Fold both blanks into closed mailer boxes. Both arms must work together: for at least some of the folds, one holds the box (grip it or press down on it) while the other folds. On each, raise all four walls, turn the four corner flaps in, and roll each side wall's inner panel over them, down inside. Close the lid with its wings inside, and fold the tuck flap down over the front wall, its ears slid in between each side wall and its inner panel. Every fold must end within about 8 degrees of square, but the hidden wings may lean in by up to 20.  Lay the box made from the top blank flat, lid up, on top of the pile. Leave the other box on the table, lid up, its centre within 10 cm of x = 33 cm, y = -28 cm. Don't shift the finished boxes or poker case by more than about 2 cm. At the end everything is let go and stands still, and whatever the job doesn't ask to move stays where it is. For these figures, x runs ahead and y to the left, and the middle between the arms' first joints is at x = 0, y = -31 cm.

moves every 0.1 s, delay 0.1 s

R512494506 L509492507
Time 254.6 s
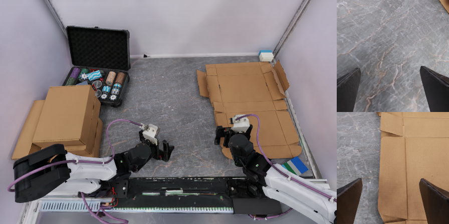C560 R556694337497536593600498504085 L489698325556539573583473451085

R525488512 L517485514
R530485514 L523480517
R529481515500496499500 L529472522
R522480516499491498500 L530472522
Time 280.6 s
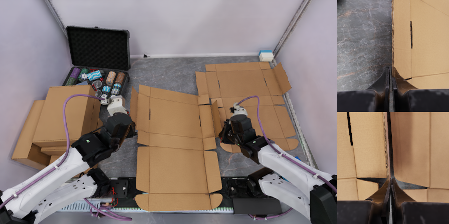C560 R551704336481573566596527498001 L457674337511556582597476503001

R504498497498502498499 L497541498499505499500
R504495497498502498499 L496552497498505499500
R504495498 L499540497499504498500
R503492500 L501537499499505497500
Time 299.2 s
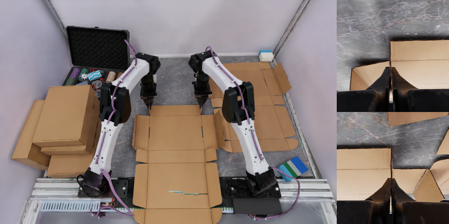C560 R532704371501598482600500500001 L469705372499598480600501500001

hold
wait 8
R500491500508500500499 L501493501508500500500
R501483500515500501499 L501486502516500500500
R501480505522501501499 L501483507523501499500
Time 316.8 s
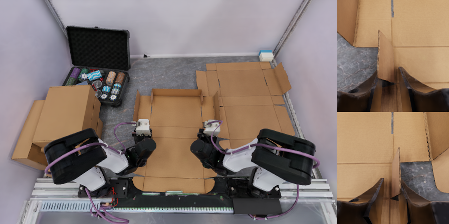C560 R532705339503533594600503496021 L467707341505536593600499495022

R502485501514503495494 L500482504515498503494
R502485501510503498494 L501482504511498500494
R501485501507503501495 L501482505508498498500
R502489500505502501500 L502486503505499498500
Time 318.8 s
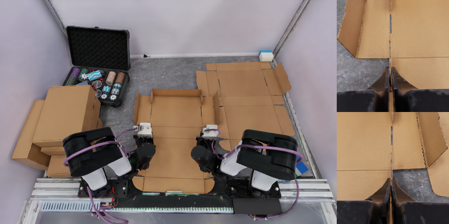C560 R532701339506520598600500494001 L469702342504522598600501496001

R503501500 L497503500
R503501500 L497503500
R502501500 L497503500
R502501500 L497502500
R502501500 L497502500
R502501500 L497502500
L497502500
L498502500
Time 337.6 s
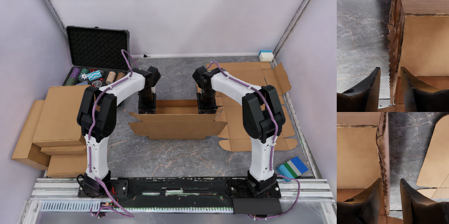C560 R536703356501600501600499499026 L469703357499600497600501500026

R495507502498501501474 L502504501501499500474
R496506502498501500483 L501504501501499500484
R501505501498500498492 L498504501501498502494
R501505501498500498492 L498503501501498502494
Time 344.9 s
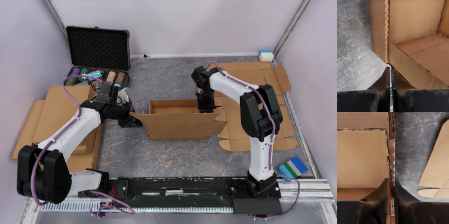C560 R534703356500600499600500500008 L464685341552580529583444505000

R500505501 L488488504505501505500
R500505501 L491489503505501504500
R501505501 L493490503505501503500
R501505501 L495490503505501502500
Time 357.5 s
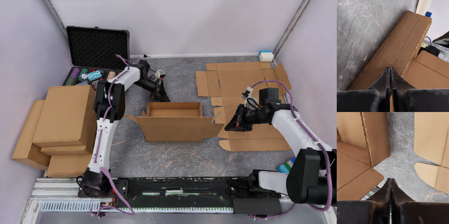C560 R553687334441575531577563495000 L494702380584549479551414502000

R500503446500497502500 L491503492
R492504446498497502500 L493503491
R487504450498496503500 L494504492
R479502466497497503500 L494504492
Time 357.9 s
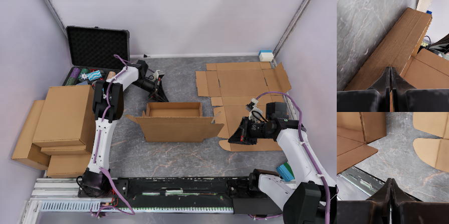C560 R554687320442574533578563497000 L493701378584550479551414502000

R472502480497497503500 L495505492
R467502490496499503500 L495505494
R468503498497502501500 L496505496
R475501513499506500500 L496505497
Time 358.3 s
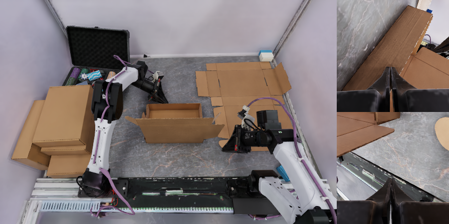C560 R546687312437573527576565502000 L492701377584550478552414503000

R479500524500507500500 L496505497
R490499540501508499500 L496505497
R496497551502506499500 L496504498
R500493546504504500500 L497503500
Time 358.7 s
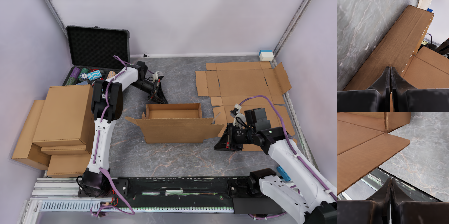C560 R540689316438574525576564498000 L492702376584550478552414503000

R497488547508503501500 L497501500
R494487541509502501500 L498501500
R493488533508500500500
R489490530507500500500
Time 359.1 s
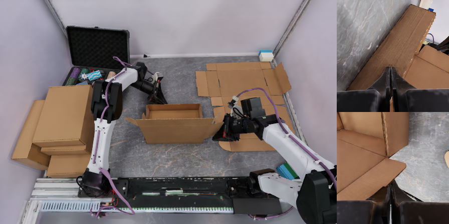C560 R539689326439575525576564494000 L491702376584550478551414503000

R487491524506501500500
R485491522506501500500
R486491520505502500500
R487491517505502500500
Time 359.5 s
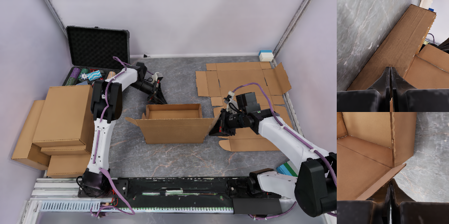C560 R536688331439575525577564496000 L491702376584550478552414503000

R488491515505502500500
R488492513505502500500
R489492513505502500500
R488492513505502500500
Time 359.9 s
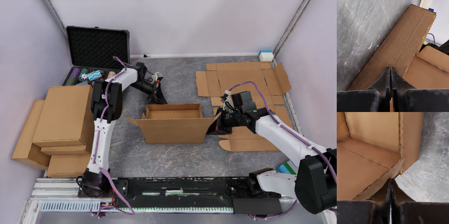C560 R532688332439575526577564496000 L491702376584550478552414503000

R490492513505502501500
R493492513505502501500
R496492512505502501500
R497492511505502500500
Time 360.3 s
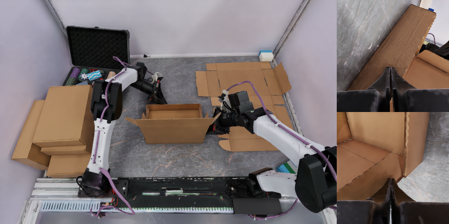C560 R530688332439575526577564496000 L491702376584550478551414503000

R497492511504502500500
R497492510504501500500
R497493509504501501500
R498495507503500501500
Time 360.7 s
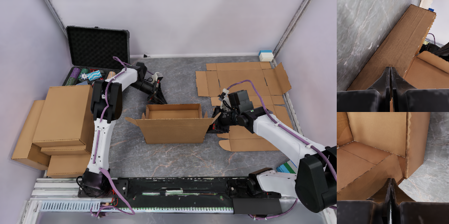C560 R530687334439574528577564496000 L491702376584550478551414503000

R499498503
hold
hold
hold
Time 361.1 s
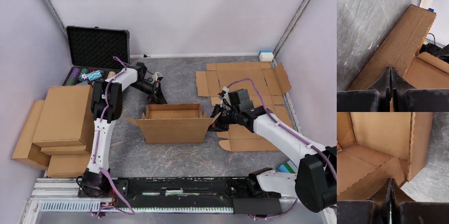C560 R530686335439573530576565498000 L491702376584550478551414503000

hold
R513497501
R526493504
R536489504500498500500
R542488501499496500500
R532489487509489499500
R523490475519483498500
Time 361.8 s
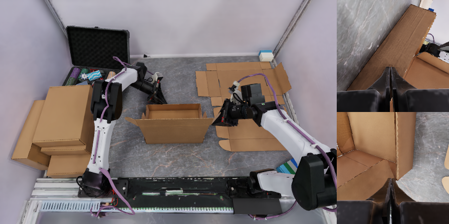C560 R542682341441573535577564498000 L491702376584550478551414503000

R515491467528479498500
R513491464533478498500
R514494467534478497500
R514496471535478497500
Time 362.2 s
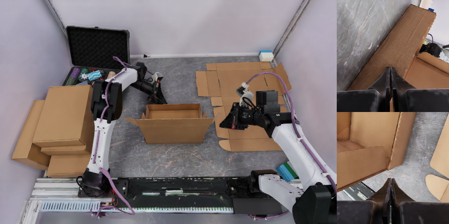C560 R546677335438564545578557526000 L491702376584550478551414503000

R504490467535478497500
R495485461536477497500
R486480455535476497500
R483479453534477497500
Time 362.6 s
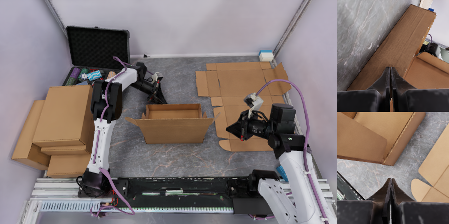C560 R549670327433547557574535558000 L491702376584550478551414503000

R484482454532478497500
R484485455530479497500
R468495467518486499500
R452501479508494501500
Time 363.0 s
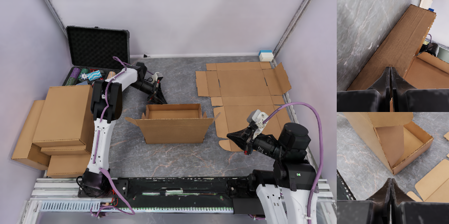C560 R545658314424525560561498579000 L491702376584550478551414503000

R439506490499501503500
R445501513497518504500
R449496535499534505500
R440495534500534505500
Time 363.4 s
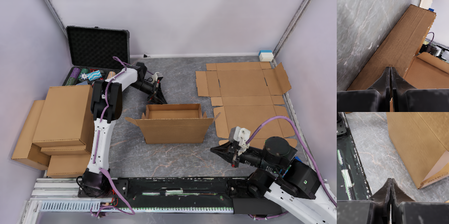C560 R526658305414526543544498590000 L491702376584550478551414503000

R435492528502531507500
R438486527504531510500
R446471530506530515500
R446458525507526519500
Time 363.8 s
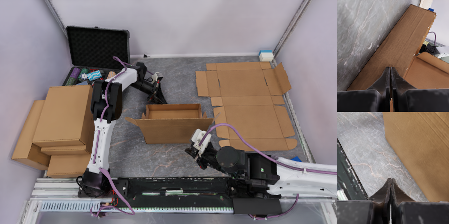C560 R506666307424535554556493583000 L491702376584550478551414503000

R461458517505518519500
R481470513503513514500
R500480511502509510500
R504486508501507507500
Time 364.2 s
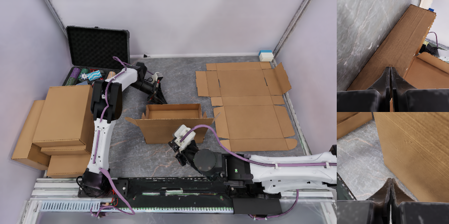C560 R493659310429524566567496574000 L491702376584550478551414503000

R504489506501505506500
R504490505500504505500
R503492503500503504500
R503495502
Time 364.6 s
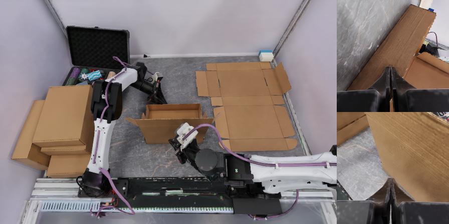C560 R494656312431520569570498571000 L491702376584550478551414503000

R501499501
hold
hold
hold
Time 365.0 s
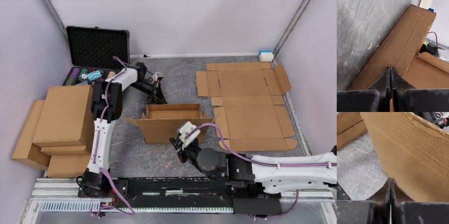C560 R494655312432519570572500570000 L491702376584550478551414503000

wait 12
R500498514
R499494529
R499493530
R498495535
R495500532500496498500
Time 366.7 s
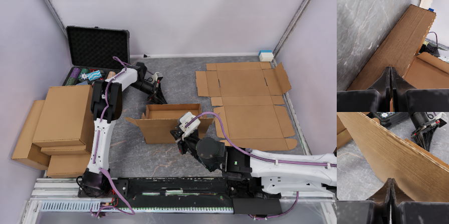C560 R495655320434520573574501567000 L491702376584550478551414503000

R494501524500496499500
R494502529497499497500
R493503529495500495500
R494508536492502492500
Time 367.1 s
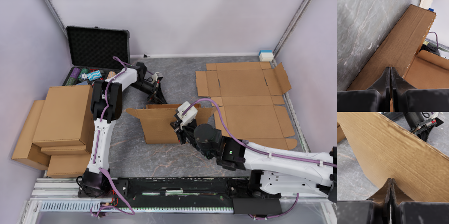C560 R494657330435525571574501567000 L491702376584550478551414503000

R499517540490504490500
R500526535488504489500
R501531530487504489500
R501534526486504489500
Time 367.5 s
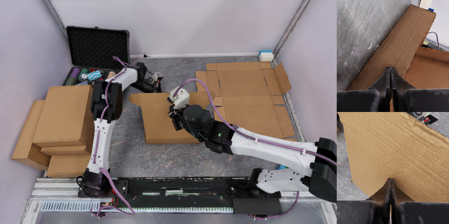C560 R493660342441535573578499563000 L491702376584550478551414503000

R502534523486505490500
R503532518487505491500
R504530515488505492500
R504525510490504493500 L486500504502497500500
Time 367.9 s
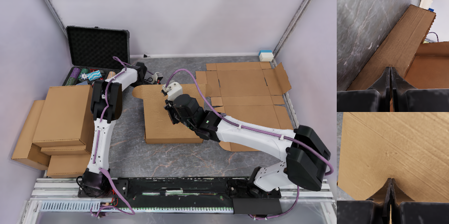C560 R493670350449549571581499559000 L491702376584550478551414503000

R504521508491504494500 L471499508503494500500
R504515505493503496500 L466500509503493500500
R504513504494503497500 L456501509503493506500
R505512504494502497500 L454505505504496512500
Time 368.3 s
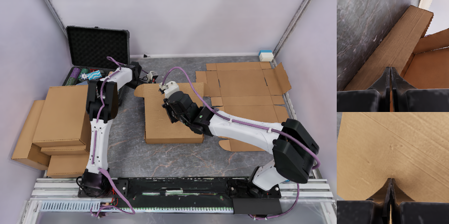C560 R493676353454557568583499556000 L485700379585550484551414505000

R504510503496502498500 L466508499503499513500
R504510504495502498500 L463510494501500517500
R504511503495502497500 L458511493500500519500
R504509503496502498500 L463511493499500517500
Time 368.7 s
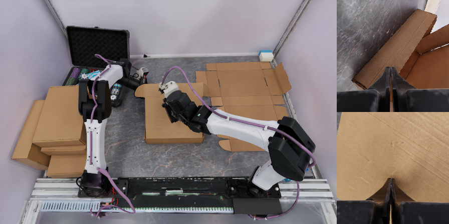C560 R493678353456560567583499555000 L475699381581557490558418503000

R504511504495503497500 L456510495500499519500
R504512504495503497500 L452508496501499521500
R504511504495503497500 L461507495501501518500
R505517506493504496500 L464506495502500519500
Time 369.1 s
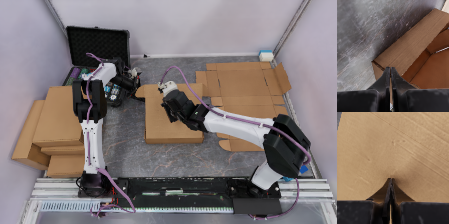C560 R492681354458563566584499554000 L464700381573568492568427504000

R505522507491505495500 L468506495503500520500
R504529509489506493500 L468506494503499522500
R505534507487507492500 L466506493503498523500
R507533503487507493500 L464508494503497524500
